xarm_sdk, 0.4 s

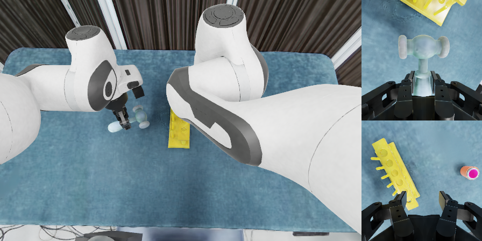R 466 -36 224, 0 0 -100, -36 -93 0, 54. L 410 212 157, -19 -8 -98, -84 -50 20, 25. Camera 137 -2 859, 38 5 -92, 10 -99 -1
right.set_servo_cartesian([466.4, -36.4, 223.9, -179.9, -0.2, -20.9])
right.set_gripper_position(542)
left.set_servo_cartesian([409.8, 212.5, 157.5, 168.4, 1.8, -59.6])
left.set_gripper_position(254)

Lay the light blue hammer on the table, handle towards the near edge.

right.set_servo_cartesian([498.3, 11.9, 193.8, -180.1, 0.3, -7.0])
right.set_gripper_position(540)
left.set_servo_cartesian([383.8, 261.2, 160.4, 168.7, -0.2, -35.9])
left.set_gripper_position(0)
